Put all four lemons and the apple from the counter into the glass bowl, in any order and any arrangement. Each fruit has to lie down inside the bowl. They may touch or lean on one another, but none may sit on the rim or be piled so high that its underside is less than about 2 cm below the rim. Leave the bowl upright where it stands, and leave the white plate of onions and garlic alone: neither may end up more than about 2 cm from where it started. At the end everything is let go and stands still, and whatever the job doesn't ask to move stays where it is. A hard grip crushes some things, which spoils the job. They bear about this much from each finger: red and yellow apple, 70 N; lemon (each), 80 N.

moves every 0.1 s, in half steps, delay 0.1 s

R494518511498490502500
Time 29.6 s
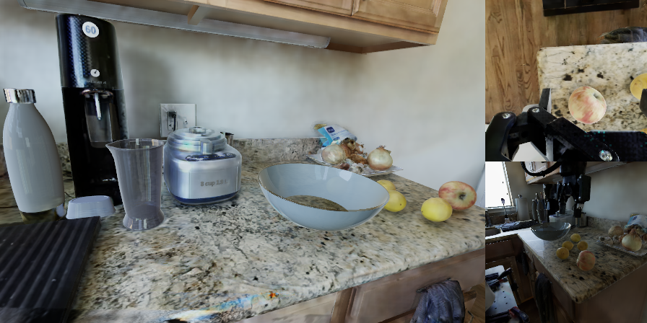C518 R671519391505599486405500470088e668429283

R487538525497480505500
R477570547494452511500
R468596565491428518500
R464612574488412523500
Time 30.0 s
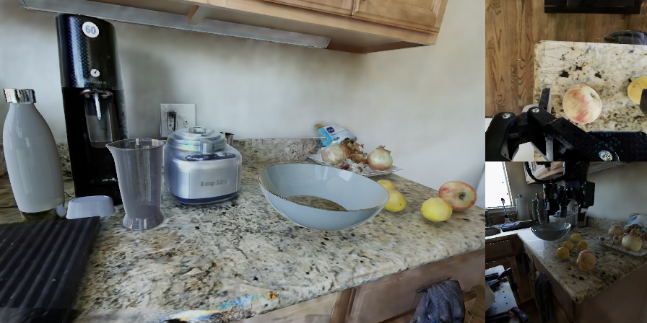C518 R669524394504599485410497457088e668429288

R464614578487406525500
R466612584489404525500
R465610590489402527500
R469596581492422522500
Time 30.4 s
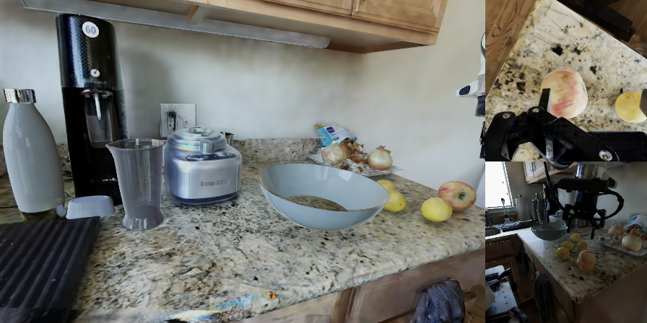C518 R663541403500598480441484421088e665428305

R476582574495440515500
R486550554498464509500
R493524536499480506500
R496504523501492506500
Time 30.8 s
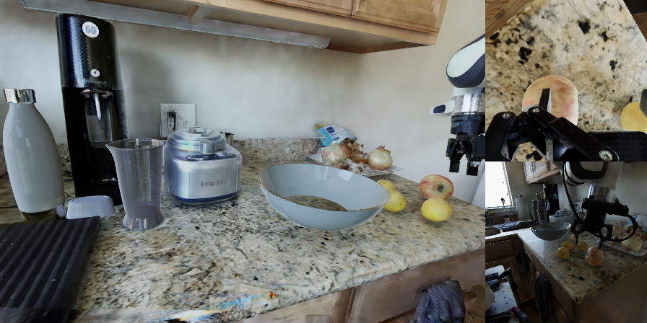C518 R659553411500597476468477408088e659431321

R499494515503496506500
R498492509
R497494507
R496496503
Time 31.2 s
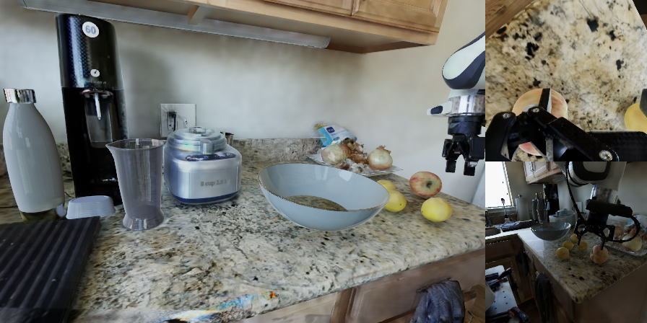C518 R659554413500597476471477407088e658432323

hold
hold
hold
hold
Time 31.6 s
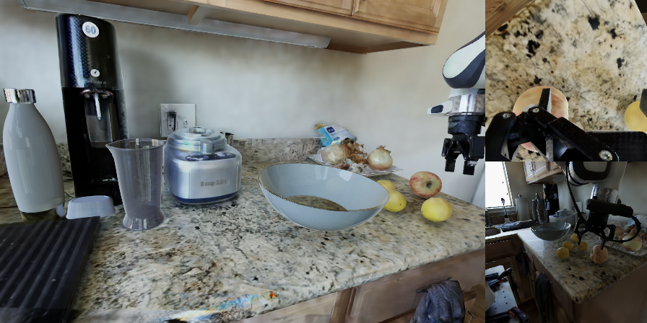C518 R659553414499597476472477407088e658432323

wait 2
R495494515
R490490531
R477490561507502507500
R468496588513502516500
R469504592519502525500
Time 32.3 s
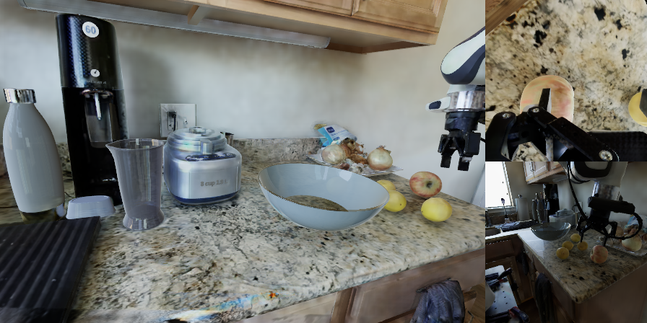C518 R656551418495598480472480406088e658432324

R476512586524502530500
R493516556516502521500
R504516532508502511500
R505512515
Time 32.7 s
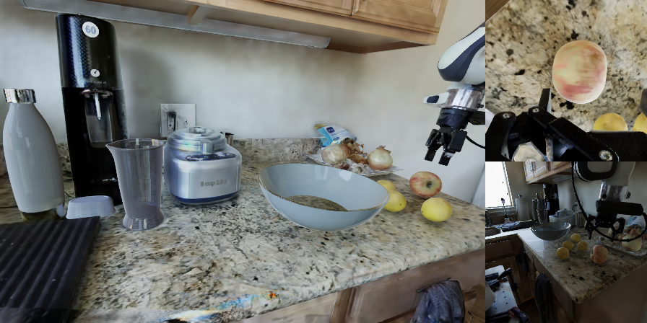C518 R652551429482598491472486405088e657433327

R502510510
R499510506
R501510506
R501510506
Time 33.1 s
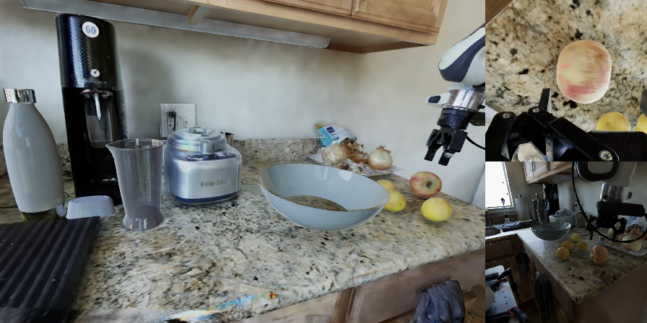C518 R652551430481598492472487405088e657433327

R501508506
R501506504
hold
hold
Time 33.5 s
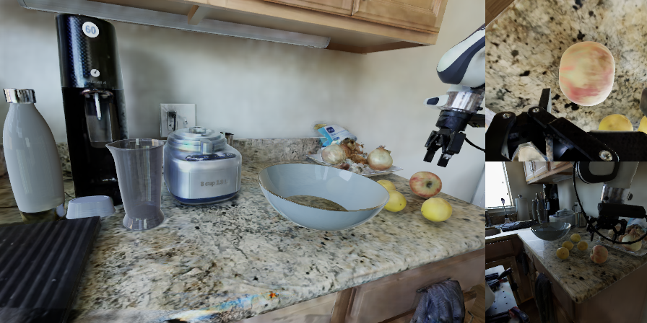C518 R652552430481598492472486405088e657434328

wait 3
R497516496
R497536493
R492556491
R491572487
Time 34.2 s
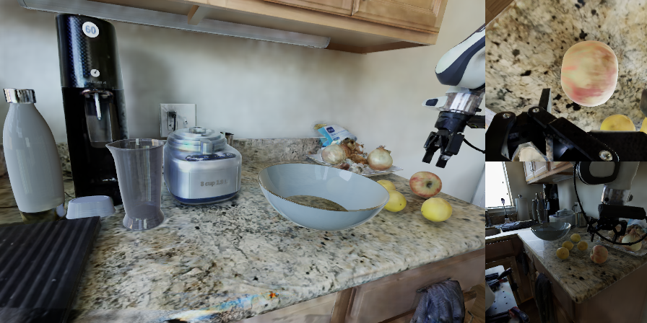C518 R652554431481598492472487405088e656434330

R489574486
R491568485
R491558487
R494548489
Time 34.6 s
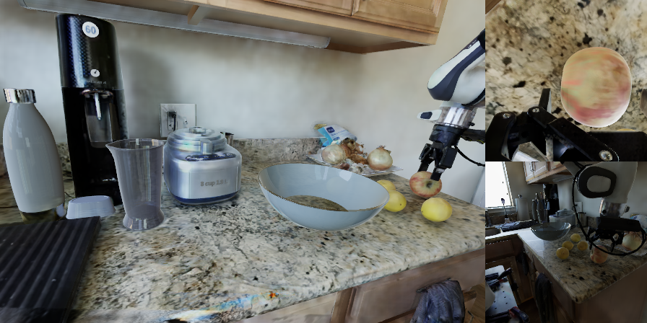C518 R650564430481598491472486405088e654437334

R494540489
R496534489
R498524490
R500514490
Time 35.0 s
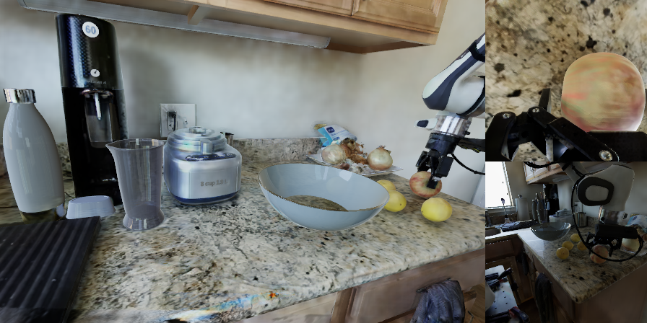C518 R649570430481598491472486405088e653438337

R500506492
R500502492
R500502492
R500502490
R500502490
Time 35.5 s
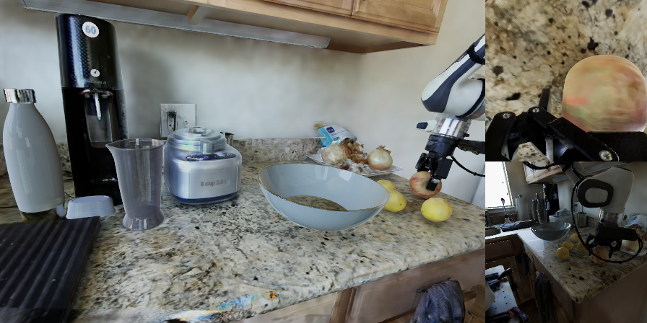C518 R649571430481598491472486405088e653439338

R498500492
R499498494
R499494496
R499494496
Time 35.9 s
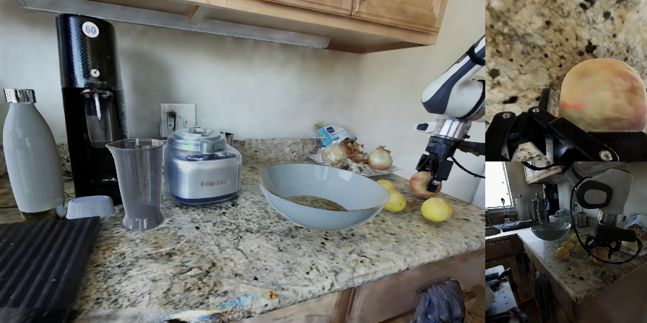C518 R649572429481598491472486405088e653439338

R500494498
R500496498
hold
hold
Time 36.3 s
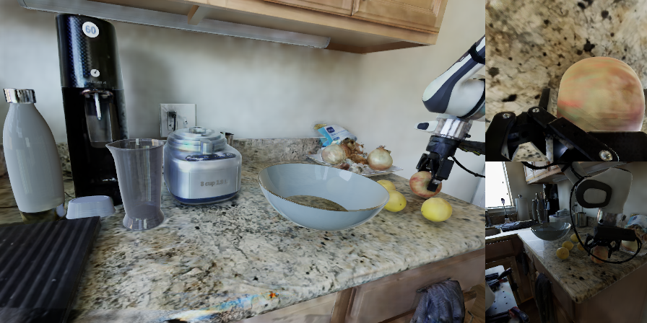C518 R649571429481598492472487405088e653438337

hold
hold
R500500500500500500460
R500500502500500500460
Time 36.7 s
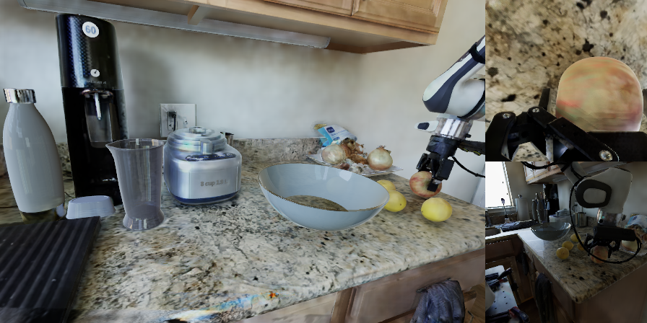C518 R649571428481598492472486405087e653438337

R500500502500500500460
R500500500500500500460
R500500500500500500460
R500500500500500500460
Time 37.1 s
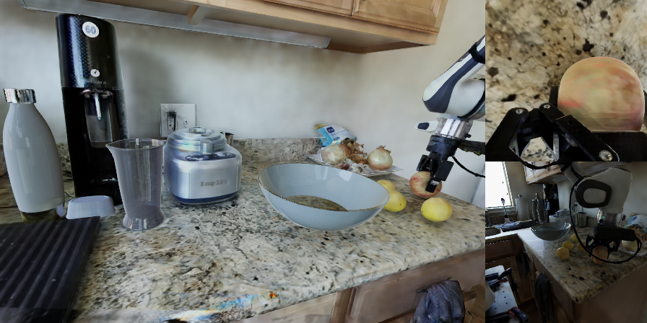C518 R649571429481598492472487405074e653438337

R504478501
R507456503
R493412495
R479374486499500496490
R441358467
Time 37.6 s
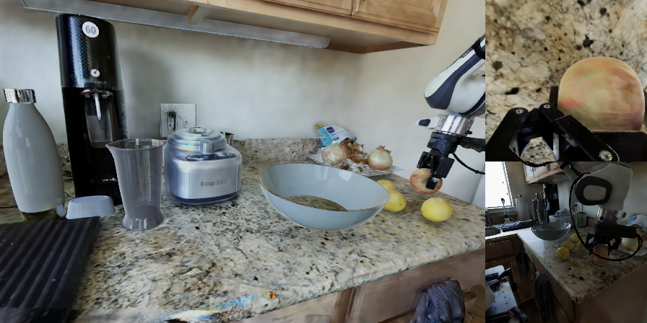C518 R649567429480598493473488405074e654437334

R406358449500502492490
R377382432500502492490
R362410417500502490490
R358436410500502488490
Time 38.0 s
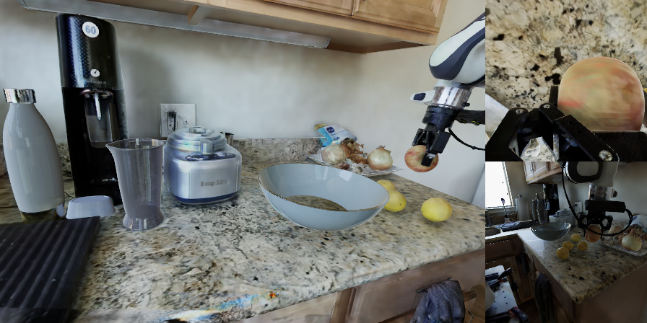C518 R634548424482598494474490404074e656431321

R362452409500504488490
R363464413501504485490
R366472418501504485490
R365478423503504485490
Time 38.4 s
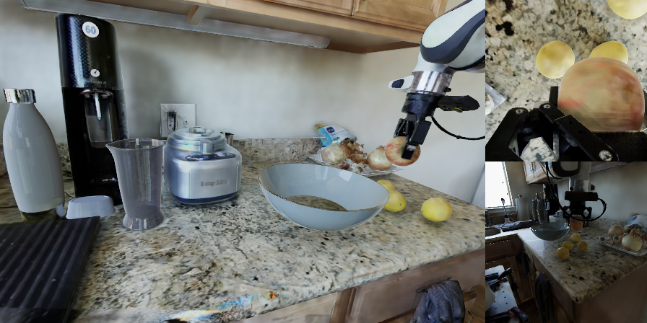C518 R610541411486599495474491404074e656429311

R363484425504506487490
R362488429506506487490
R361492433506506487490
R356492439508506486490
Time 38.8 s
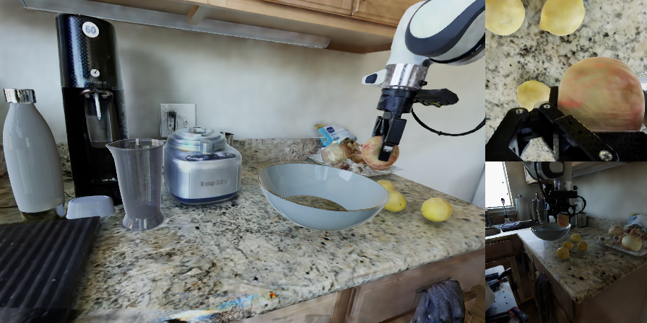C518 R588540397491599495474493404074e654429308

R351494446506506489490
R357526457506506489490
R365558465506506489490
R393602482504506489490
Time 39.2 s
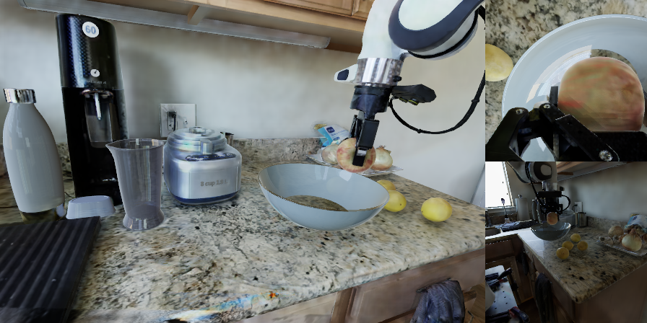C518 R566541385495600498473497404074e648429308

R415634494504504491490
R445632509503504493490
R464618515501504494490
R477586519501506496490
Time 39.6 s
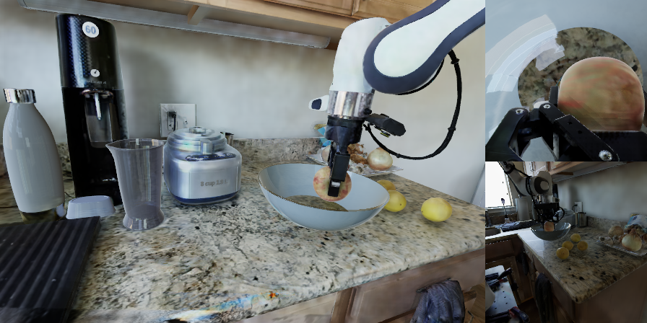C518 R556559380498600499473498404074e639433316

R481558520503506495490
R483528520504504497490
R485510517504504497490
R487500517504504497515
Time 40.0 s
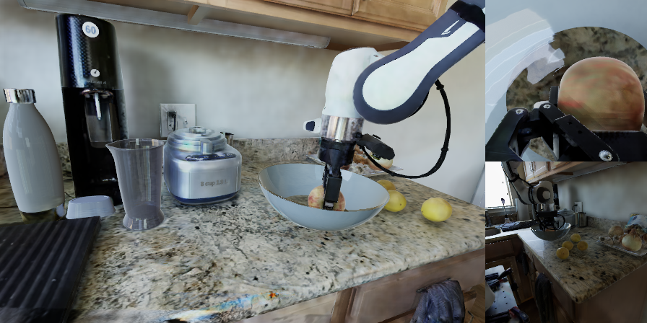C518 R555569380499600498473498404074e634436322

R487498517504504497515
R489500514504504497515
R491502514504504497508
R494506509
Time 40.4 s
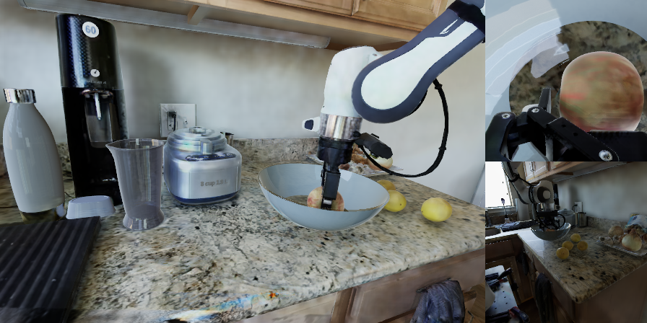C518 R554568382498600499472499404089e633437322

R497508505
R500508502
R502506502
hold
